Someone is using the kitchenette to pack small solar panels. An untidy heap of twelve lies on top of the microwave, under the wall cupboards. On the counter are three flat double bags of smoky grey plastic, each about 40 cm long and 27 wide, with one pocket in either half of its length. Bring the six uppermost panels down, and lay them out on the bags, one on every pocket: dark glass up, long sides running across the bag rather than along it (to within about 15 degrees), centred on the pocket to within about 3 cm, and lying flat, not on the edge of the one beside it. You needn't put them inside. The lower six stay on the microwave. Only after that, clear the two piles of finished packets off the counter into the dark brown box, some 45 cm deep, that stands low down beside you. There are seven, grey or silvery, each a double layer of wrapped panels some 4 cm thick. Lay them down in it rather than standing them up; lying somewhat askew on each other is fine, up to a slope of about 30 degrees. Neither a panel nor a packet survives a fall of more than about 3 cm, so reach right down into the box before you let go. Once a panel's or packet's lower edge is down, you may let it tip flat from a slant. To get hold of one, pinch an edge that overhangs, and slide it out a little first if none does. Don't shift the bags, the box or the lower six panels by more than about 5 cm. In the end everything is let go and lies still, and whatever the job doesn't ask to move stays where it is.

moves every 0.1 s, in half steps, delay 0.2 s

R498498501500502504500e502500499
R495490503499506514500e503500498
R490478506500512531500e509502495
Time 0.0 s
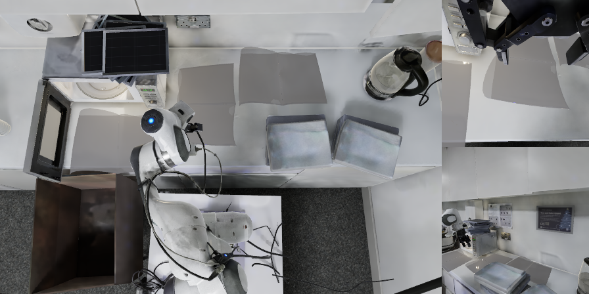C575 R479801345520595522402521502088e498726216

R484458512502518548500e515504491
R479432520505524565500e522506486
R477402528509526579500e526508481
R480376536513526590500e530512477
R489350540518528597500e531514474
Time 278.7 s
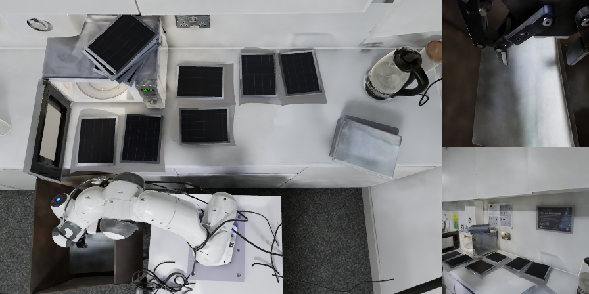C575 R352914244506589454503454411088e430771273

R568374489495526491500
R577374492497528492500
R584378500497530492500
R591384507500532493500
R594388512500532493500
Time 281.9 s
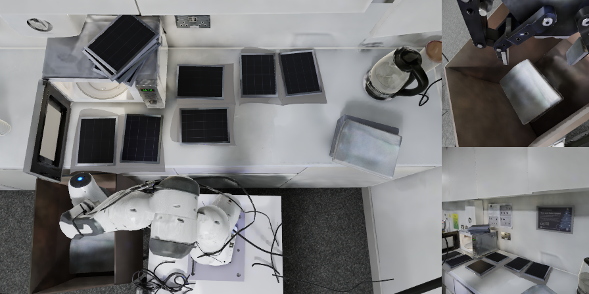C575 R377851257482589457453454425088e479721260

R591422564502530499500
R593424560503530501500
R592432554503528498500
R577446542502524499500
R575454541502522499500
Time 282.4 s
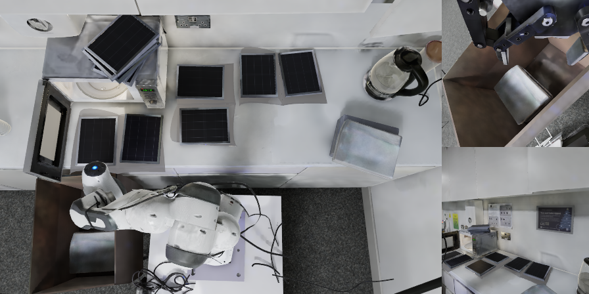C575 R388842268477589460444454431088e492717255

R575458545501522497500
R570464544501522497500
R572464547502522496500
R576464552502520496500
R572466547504518495500
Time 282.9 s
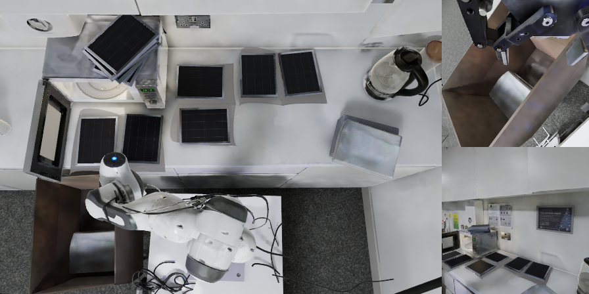C575 R401835276471588463437453438088e506717246

R575466550502518496500
R578468550502520496500
R572472547502518496500
R575472550502518496500
R576472552502518496500
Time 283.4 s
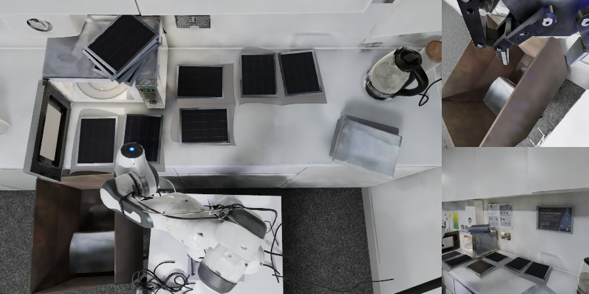C575 R413830285469589466431454444088e516718239

R570474549502518496500
R574474551502518496500
R576476552502518496500
R570478549502516496500
R574478551502516496500
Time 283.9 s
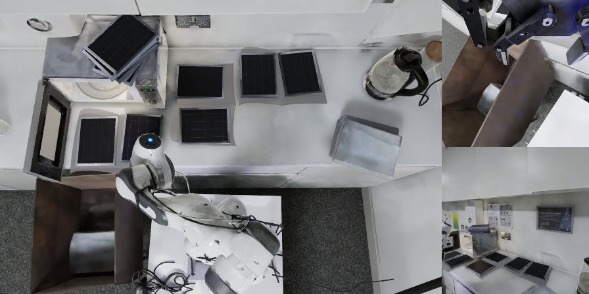C575 R426826294466589469426455450088e522721232

R575480553502516496500
R571482550502516496500
R574482551501514497500
R576482554501514497500
R571484550501512497500
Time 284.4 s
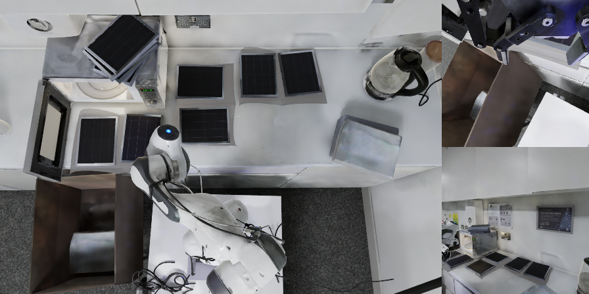C575 R439823304465590473421456457088e524723227

R574484555502512499500
R572484556503510498500
R567482555503510498500e485496498
R548484543501506497500e485496502
R542484538
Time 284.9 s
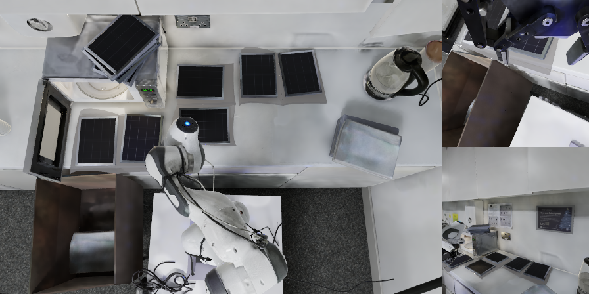C575 R452821312463590477418456464088e524724223

R539486537501504497500
R538488538
R535490537
R530490533500502496500
R526492531
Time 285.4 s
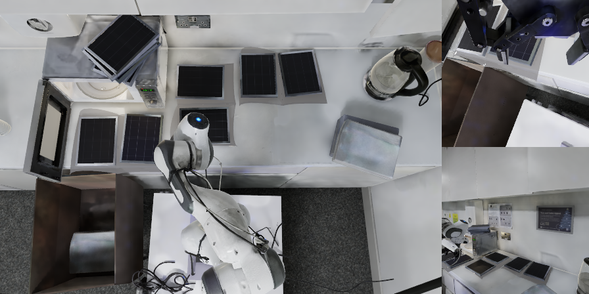C575 R459820317462590479417456466088e522725222

R526492531
R526492531498502497500
R526492531
R524494527
R519494523
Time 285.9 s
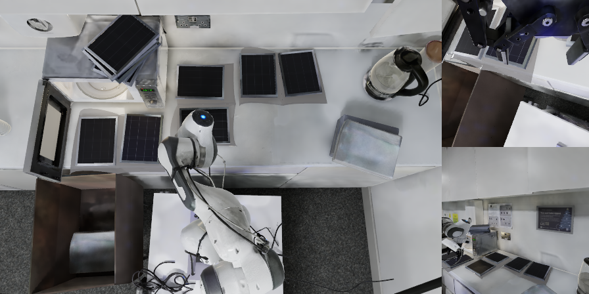C575 R462819319461590480416457467088e521724223

R514496519
R512494519
R512494519
R512494519
R508496516
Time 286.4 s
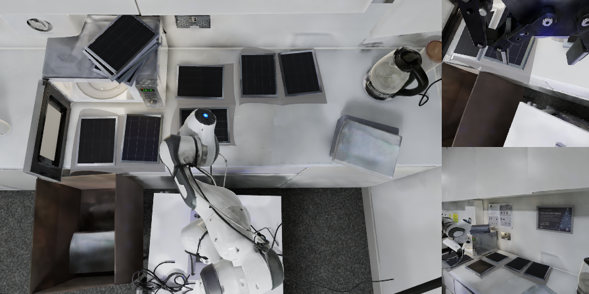C575 R463819320461590479416456468088e521724223

R505498511
R500500504
hold
hold
R496500498
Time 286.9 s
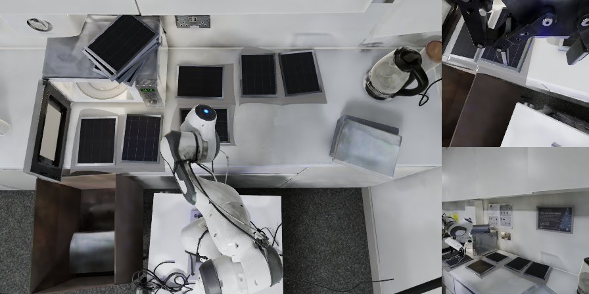C575 R465819322463590479415458468088e520723226

R496498498
R496498498
hold
hold
hold
hold
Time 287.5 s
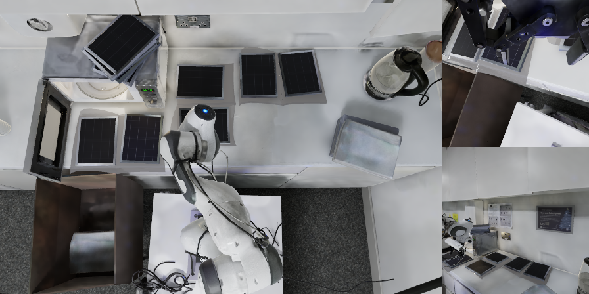C575 R465819322463590478415458468088e520723226

R502498503501504502500e500502493
R511496514500512504500e494500494
R525492534501522509500e483498496
R544488555499536514500e469494500
R564482580500550519500e457490506
R588480601501562525500e447486516
R616480616502572529500e441482530
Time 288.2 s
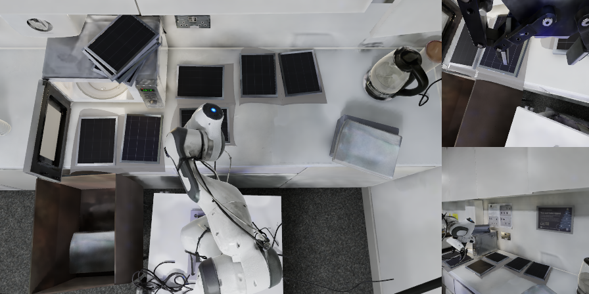C575 R469817326458589482414454476088e519723226

R648478625506580532500e438480541
R684478626508588532500e440478551
R719476619511596533500e445478560
R755476601514600531500e454478566
R787476577518604529500e463480570
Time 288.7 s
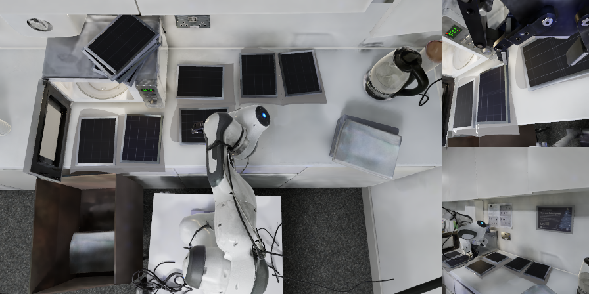C575 R494811345439579510423438515088e510721227

R711488548513574518500e477484559
R726490523515576517500e486486558
R752488497517584516500e493488561
R804486460521598515500e498488562
R733494459516572511500e504490552
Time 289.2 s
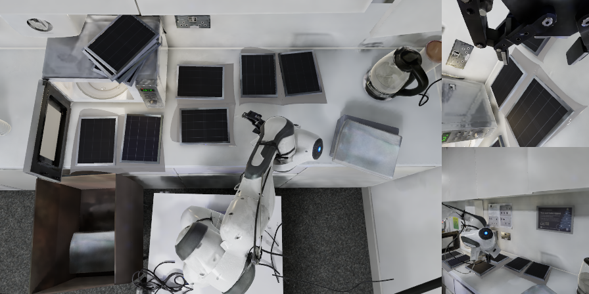C575 R540805355445565552452424544088e504718235

R737496427515574509500e512492549
R740496401515578509500e517492546
R763496363519588507500e523494545
R695502389514566503500e522496536
R680506373511562503500e524496532
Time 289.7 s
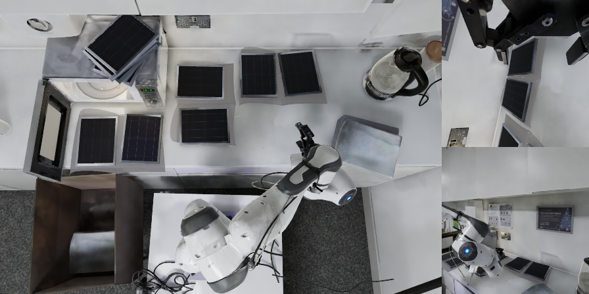C575 R587800341477554581484416552088e503717241

R667506364511562503500e527496528
R667506345511566503500e530498526
R649510342510560501500e530498522
R616512365507550500500e528498518
R580516408504536500500e524500516
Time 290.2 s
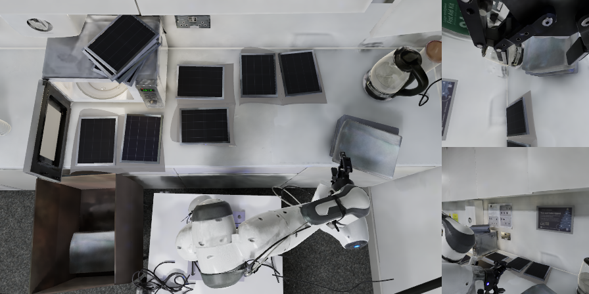C575 R620798314512546588505411545088e505717244

R549516453503522501500e520500513
R531518481500512500500
R522518494498508501500
R520518495498508501500
R518518496498508501500
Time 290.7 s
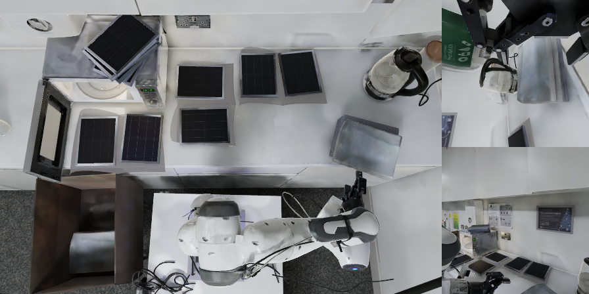C575 R631797299526543587512410541088e507717245

R516516495498508501500
R512516497498506501500
R509510499
R504506500
hold
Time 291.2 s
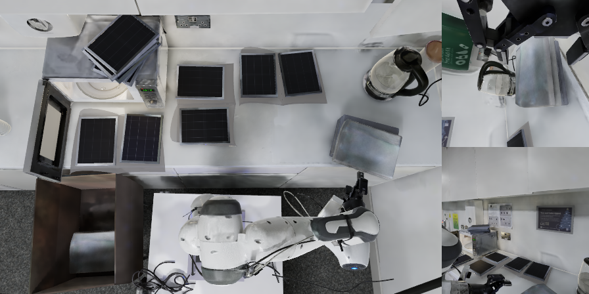C575 R633799299528543586514410541088e508717246

hold
hold
hold
hold
hold
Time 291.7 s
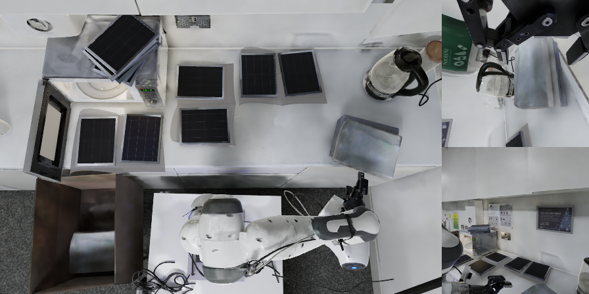C575 R633800299528544585514410541088e510717247

hold
R511516503510500496500
R522536505519500493500
R532558506527500490500
R536574506530498491500
R543578504530498491500
R548574506530498491500
R551570506530496491500
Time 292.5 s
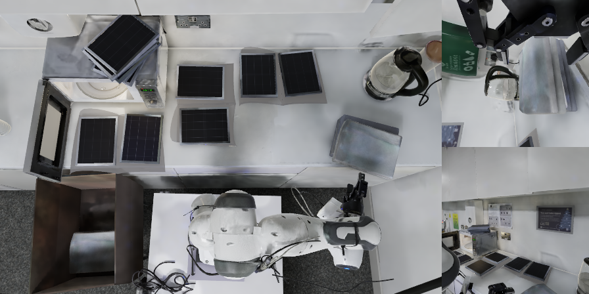C575 R637806300532530590510405528088e519718251

R551570506531496490500
R550570505530496488500
R550572505530498488500
R547558523524496492492
R542542545516496495492
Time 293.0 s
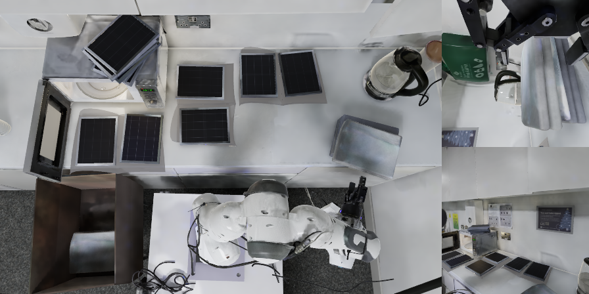C575 R645818302534509594503400508088e541725259

R536520558510494496485
R528502565505494497490
R521492560503494498493
R518492555
R515498547
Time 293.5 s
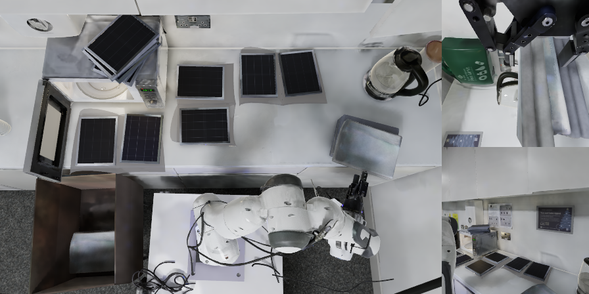C575 R652825309534500594500400500070e554733264

R513502539
R510506527
R505506516
R504506510
R503504508
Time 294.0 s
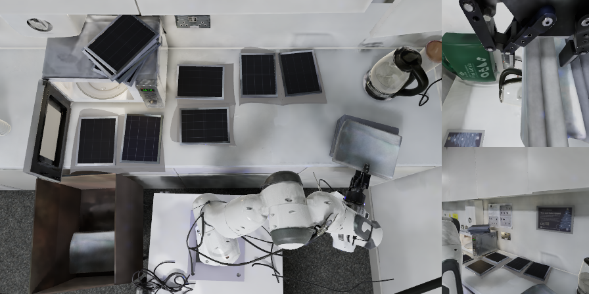C575 R654824316533498594498400498070e555735266

R503504508
R503504508
R500504507498500504460
R499502506499500506460
R499500503500500504460
R501498497499500503460
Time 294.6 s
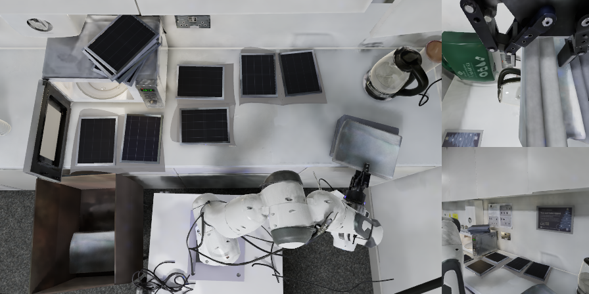C575 R655825317533499594498400499062e555735267

R501498494500500500460
R500498496500500500460
R500498496500500500460
R500498496500500500460
R500498496
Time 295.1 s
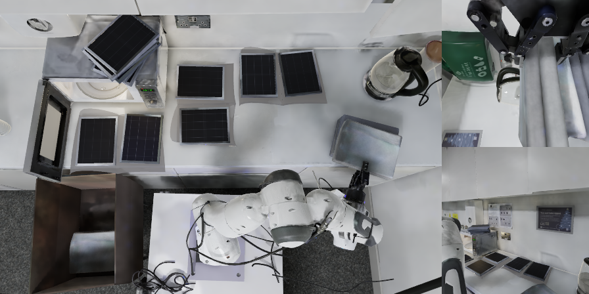C575 R654825318533499595500400500044e554735267

R500498496
R500498496
R500498496
R498484497
R497470495
R483450496
R470430497
R453410501
R437392504
R415394526508490497490
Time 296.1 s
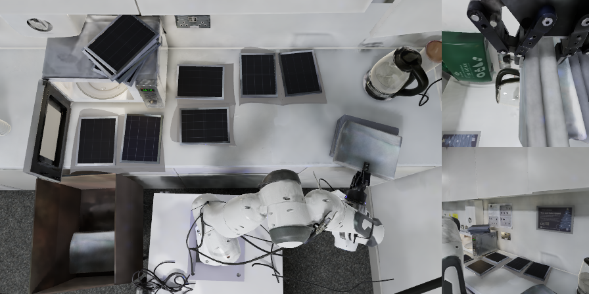C575 R655824316533502594501400502044e553733267

R400400548510480496490
R404416554510476496490
R402428558510474496490
R399432558510472496490
R407432551511474495490
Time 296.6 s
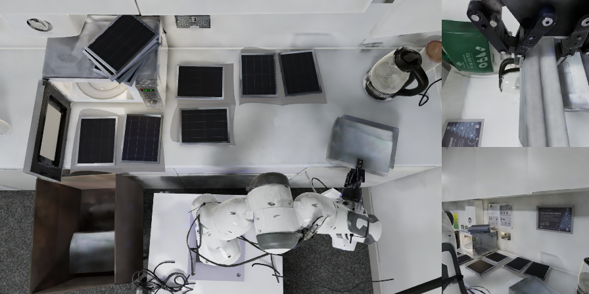C575 R644817319527505596502400505044e543727264

R399428550511472495490
R393424552513470494490
R401422545513472494490
R394422545512470497490
R388422543512470497490
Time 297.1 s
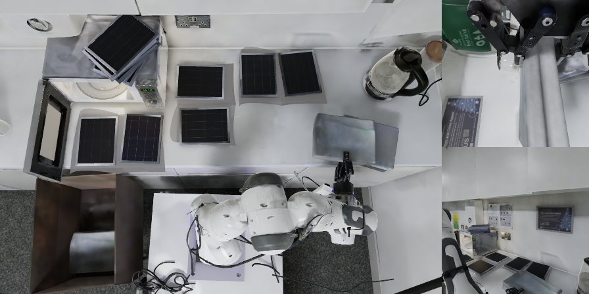C575 R630816326512508599502400508044e539724263

R397424538512472497490
R391424537512472497490
R386424535512470497490
R393426533512474497490
R388426532510472496490
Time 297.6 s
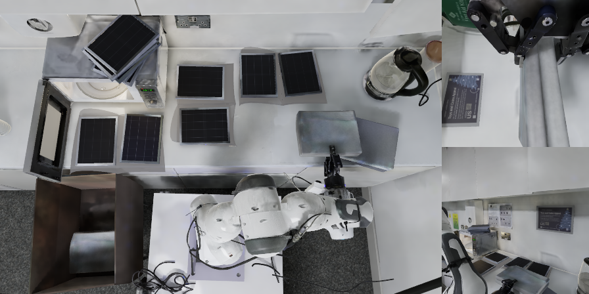C575 R616814331497510599502401510044e534722262

R383426528510472496490
R391426525511474498490
R387426523511474498490
R382426521508472497490
R389428519508474497490
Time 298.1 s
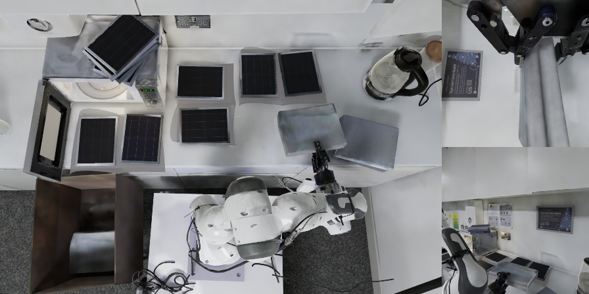C575 R601813335483513598500401513044e527720259

R386428517508474497490
R380428515508474497490
R391432513508476497490
R385432512508476497490
R381432510506474499490
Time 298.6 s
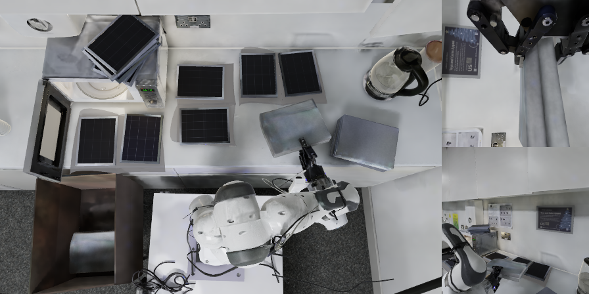C575 R585810337470516594497401516044e520718256

R390434509506476499490
R385434505505476497490
R382432503505476497490
R391436502505478497490
R387436499505478497490
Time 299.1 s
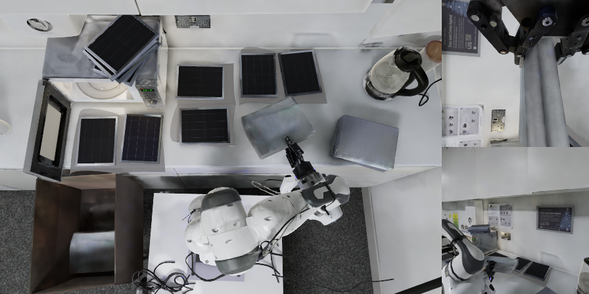C575 R570807338458519589494402518044e511717251

R381436498504476495490
R393438498504478495490
R387438497504478495490
R384438494504478495490
R393440493505480497490
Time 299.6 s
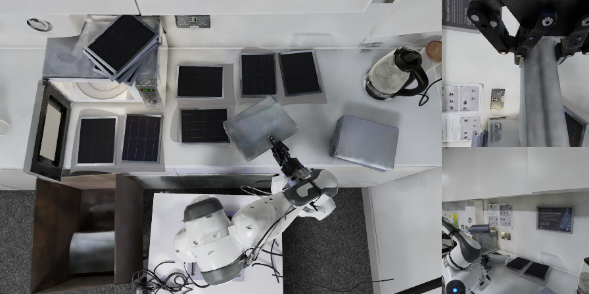C575 R555804337448522582490403520044e501717246

R388440489503478498490
R391440487503478498490
R393440486505478497490
R415444489506484499490
R425448490506486499490
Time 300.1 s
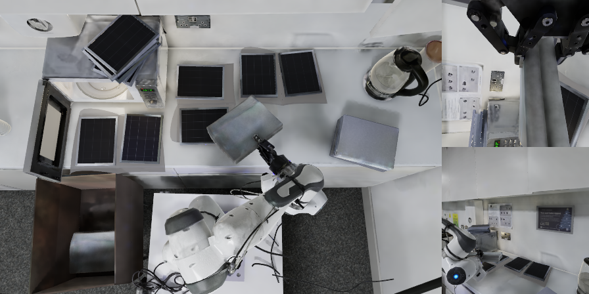C575 R540801336440526576485404522044e490719239

R433450490506486499490
R435452491507486500490
R438454491507486500490
R444456492506488501490
R446456493506488501490
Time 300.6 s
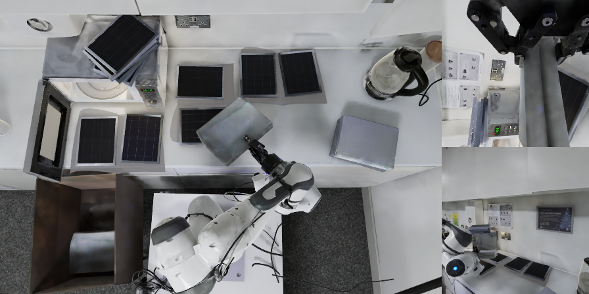C575 R531798335437529572482404523044e483722234

R449456494506490501490
R451456493507490500490
R451458493507490500490e454522486
R458458493508490502490e460518492
R464462494507492503490
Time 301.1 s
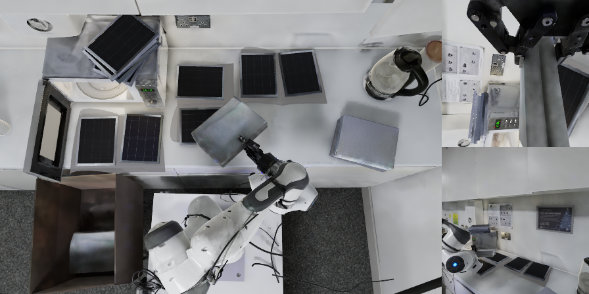C575 R527797334435530570481405523044e479723232

R472462493507494503490
R480464494507496503490
R480462494508496502490
R480462494509496504490
R482466494508496502490
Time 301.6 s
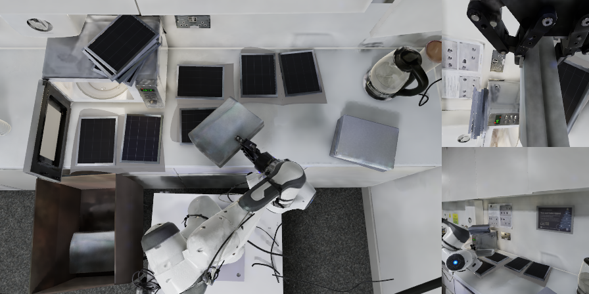C575 R524797334434531568480405523044e477724231

R487474498507498503490
R492484503
R496494505
R500500504
R502502503
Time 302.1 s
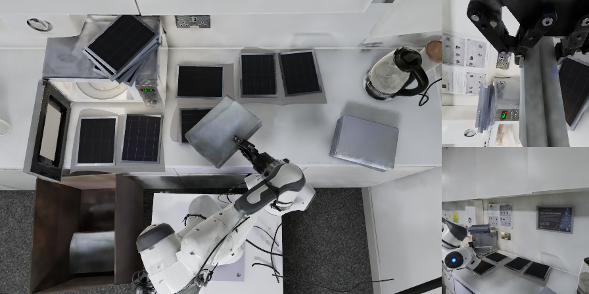C575 R522792333432528568480404519044e473726231

R504502502
R504502502
R504502502
R502502503500498500490e509494504
R494502506497494499490e514494501
R483502511495486496490e522492498
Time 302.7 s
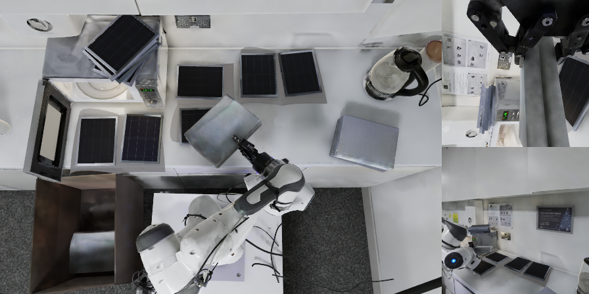C575 R521792333432527568481404519044e473726231

R466502517494478494490e534488493
R450500522492468491490e546486490
R436502526490460487490e558482490
R425504527487452482490e569480493
R414508528485446479490e577476499
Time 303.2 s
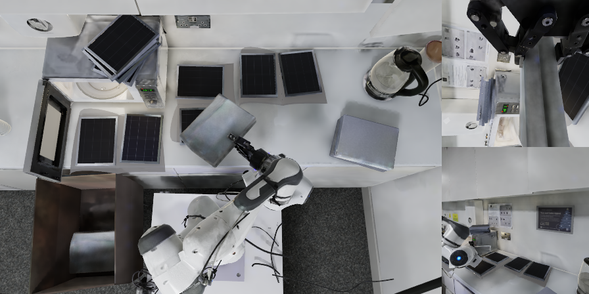C575 R516792335427528562479404519044e477725230

R403510529484440477490e584474507
R391512530483436473490e590474517
R381512529487432471490e591474529
R370512526489428467490e588474540
R359512519491426466490e584474552
